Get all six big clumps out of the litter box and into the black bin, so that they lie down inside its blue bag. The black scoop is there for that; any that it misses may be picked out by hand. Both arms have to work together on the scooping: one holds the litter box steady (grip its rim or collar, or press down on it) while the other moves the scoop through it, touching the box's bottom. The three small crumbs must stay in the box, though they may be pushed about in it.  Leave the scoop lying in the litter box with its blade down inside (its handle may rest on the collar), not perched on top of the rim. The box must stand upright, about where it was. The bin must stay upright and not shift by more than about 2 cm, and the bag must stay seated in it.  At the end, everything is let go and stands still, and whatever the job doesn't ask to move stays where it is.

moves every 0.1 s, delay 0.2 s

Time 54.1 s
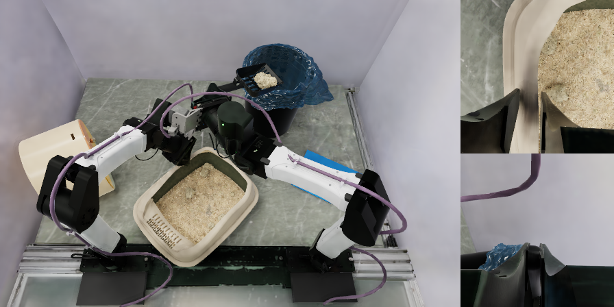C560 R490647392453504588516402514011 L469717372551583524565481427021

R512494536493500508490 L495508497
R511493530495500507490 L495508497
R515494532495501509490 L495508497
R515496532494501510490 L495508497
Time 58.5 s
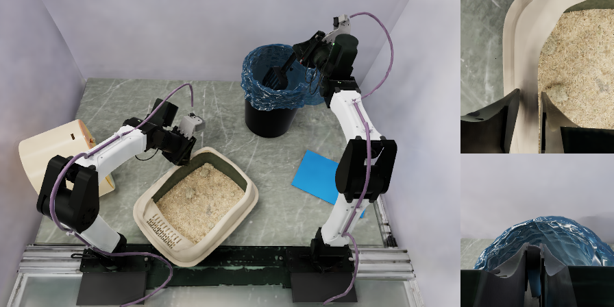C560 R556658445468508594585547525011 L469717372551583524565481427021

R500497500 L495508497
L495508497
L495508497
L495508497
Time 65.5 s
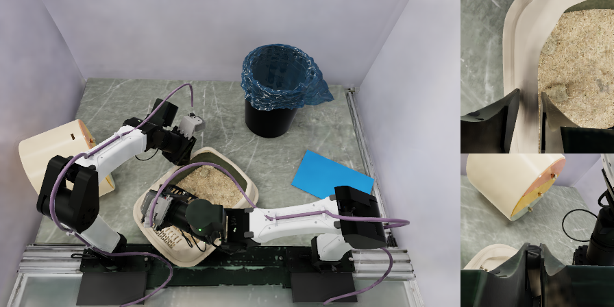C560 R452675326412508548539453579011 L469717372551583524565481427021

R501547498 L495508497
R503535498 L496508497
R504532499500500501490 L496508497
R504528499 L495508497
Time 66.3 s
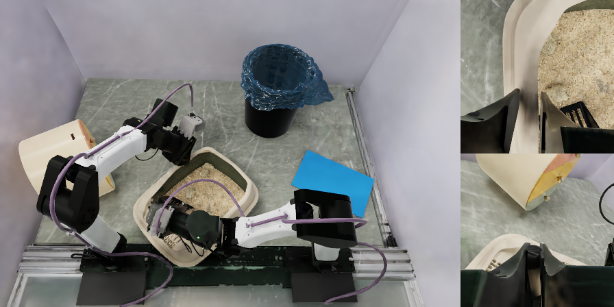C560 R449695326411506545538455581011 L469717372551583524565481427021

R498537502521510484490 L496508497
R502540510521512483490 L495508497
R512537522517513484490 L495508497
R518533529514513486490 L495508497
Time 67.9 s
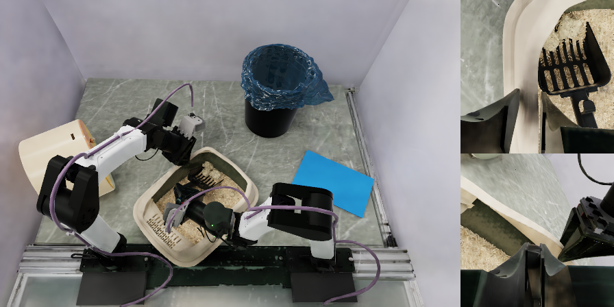C560 R462708345419505559536425556011 L469717372551583524566481427021

R510506494499499496490 L496508497
R506507489502500495490 L495508497
R501506479507500491490 L495508497
R497506472511500488490 L495508497
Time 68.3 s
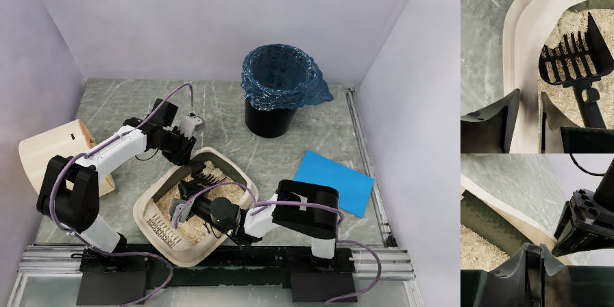C560 R465708348418505558536426557011 L469717372551583524566481427021

R498506475511501488490 L496508497
R501506478514503487490 L496508497
R504505485515505486490 L495508497
R504504485516505486490 L495508497
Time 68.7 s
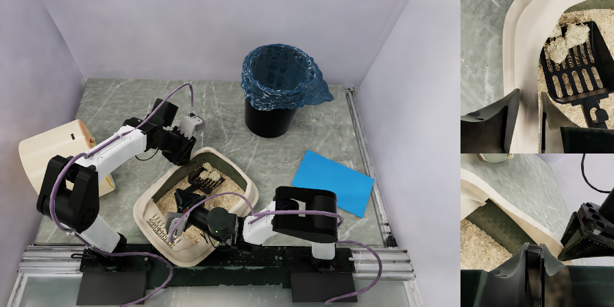C560 R463708340417505555530421553011 L469717372551583524566481427021

R504502488513504489490 L495508497
R504500492513505489490 L495508497
R505499494512506490490 L496508497
R504498493512506490490 L496508497
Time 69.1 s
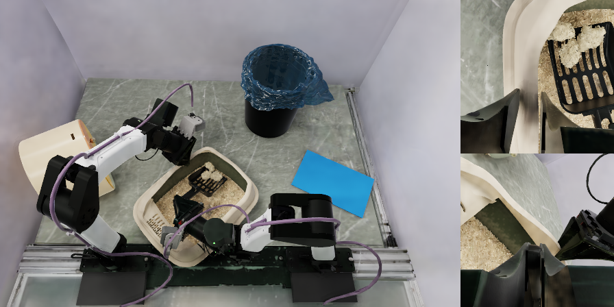C560 R462708335418506557524413544011 L469717372551583524566481427021

R503498491512505490490 L495508497
R504500492510505490490 L495508497
R504501494510505490490 L495508497
R504500495509505490490 L496508497
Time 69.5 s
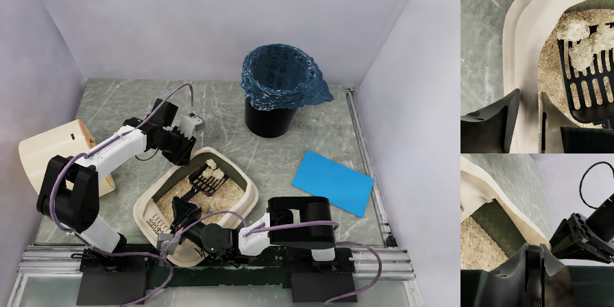C560 R462706333420504559521409535011 L469717372551583524566481427021

R504502496508505490490 L496508497
R505504497506504491490 L495508497
R505506498504503492490 L495508497
R505507498503502493490 L495508497
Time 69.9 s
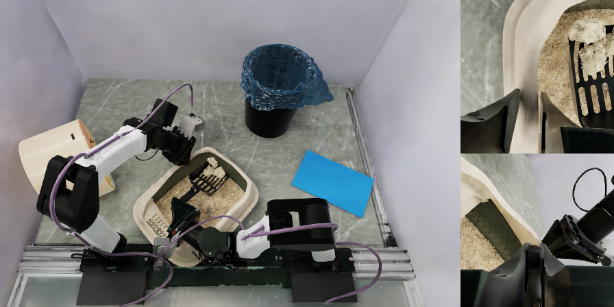C560 R461704332421503561519406529011 L469717372551583524566481427021

R505507498503502494490 L496508497
R505506498503502494490 L496508497
R504506498502502495490 L495508497
R503506499501501496490 L495508497
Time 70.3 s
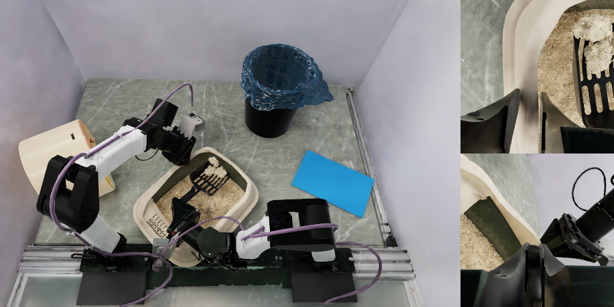C560 R462704332422504563517405527011 L469717372551583524566481427021

R502504500 L495508497
R502503500 L496508497
R501502500 L496508497
L495508497
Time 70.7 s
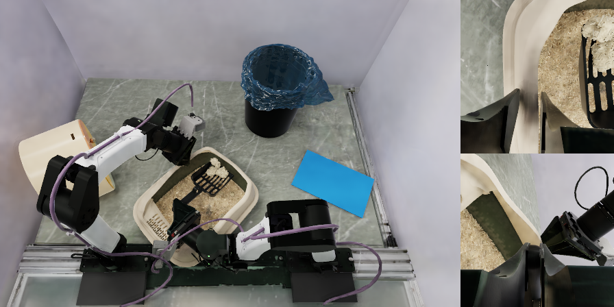C560 R462705331423506564514404525011 L469717372551583524566481427021

L495508497
L495508497
R499499497503501497490 L496508497
R497497495506502495490 L496508497
R492490492511504491490 L495508497
R486482491515506488490 L495508497
R484470496516508488490 L495508497
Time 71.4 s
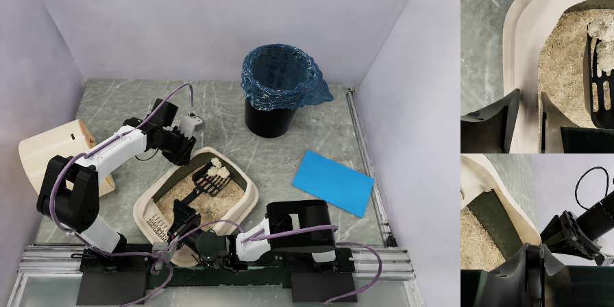C560 R463706330424507565510403523011 L469717372551583524566481427021

R486463502516510488490 L496508497
R496458515512511489490 L496508497
R504453525509511491490 L496508497
R515447538504509496490 L495508497
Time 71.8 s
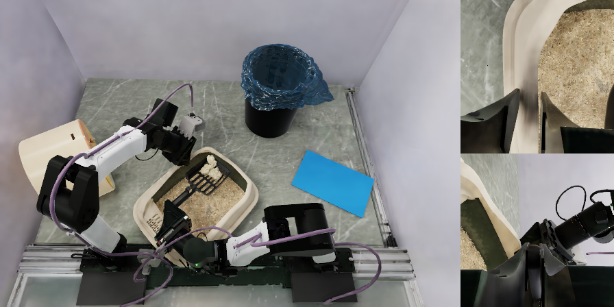C560 R457698328428505569502400509011 L469717372551583524566481427021

R523436548501509501490 L495508497
R528431556499509505490 L495508497
R526432554498506506490 L495508497
R523441552498503506490 L496508497
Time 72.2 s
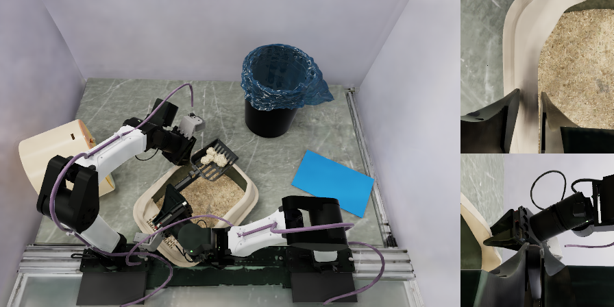C560 R461686338436505577496400504011 L469717372551583524566481427021

R522448552497501505490 L496508497
R520457547496500505490 L496508497
R517462541496499505490 L495508497
R514465535496498506490 L495508497
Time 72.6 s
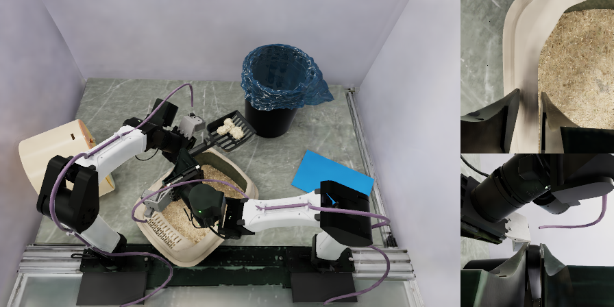C560 R471670356444503583501400505011 L469717372551583524566481427021

R508473524497497506490 L495508497
R509472524497497507490 L495508497
R512469527497497508490 L496508497
R517463533497498510490 L496508497
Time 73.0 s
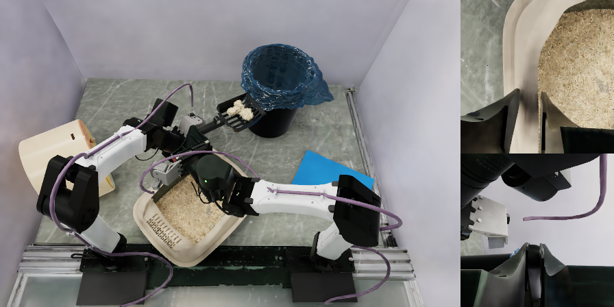C560 R476664368446506584502400508011 L469717372551583524566481427021

R515462527498499510490 L495508497
R516462527498499511490 L495508497
R515464527498498511490 L495508497
R517465532497498511490 L496508497
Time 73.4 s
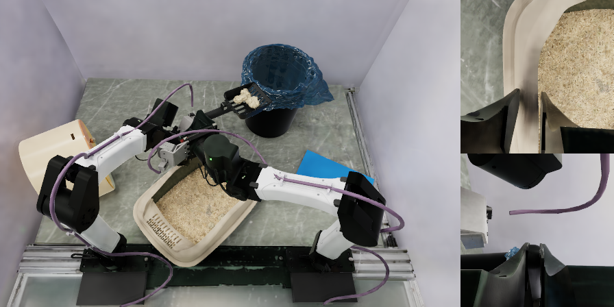C560 R481660378448507585505401511011 L469717372551583524566481427021

R516468526498499511490 L496508497
R516469527498499511490 L496508497
R515472527497499511490 L495508497
R516471533497499512490 L495508497
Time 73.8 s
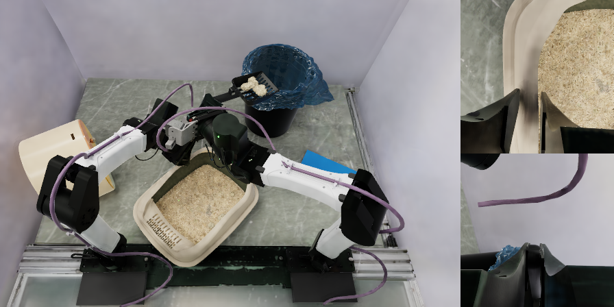C560 R485655387450506586510401513011 L469717372551583524566481427021

R514474528498499511490 L495508497
R515480530497500511490 L496508497
R513486531495499510490 L495508497
R514484536495499511490 L495508497
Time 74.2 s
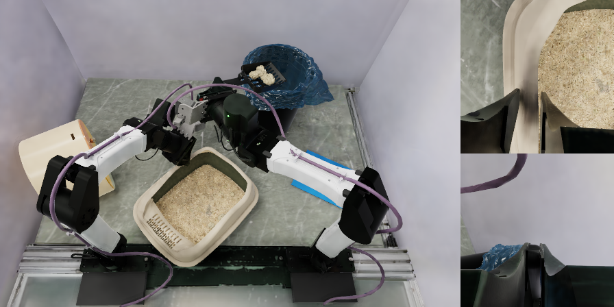C560 R492648397453504588519403515011 L469717372551583524566481427021

R512484529497499510490 L495508497
R516485530497500512490 L496508497
R516488530496500512490 L496508497
R517487535496500514490 L496508497
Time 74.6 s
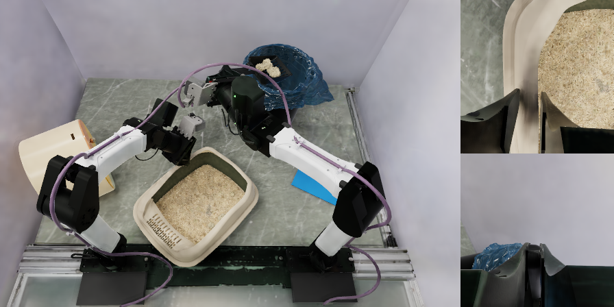C560 R497647406455505589524405518011 L469717372551583524566481427021

R514487528497500512490 L495508497
R518490529496502514490 L495508497
R518492529495502517490 L495508497
R515491527496501517490 L496508497
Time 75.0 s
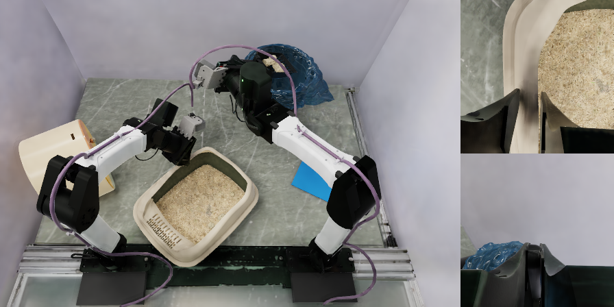C560 R503647416458506591532408521011 L469717372551583524566481427021

R517495527495503521490 L496508497
R521498526493505523490 L496508497
R520500523492505528490 L495508497
R520501520492504530490 L495508497
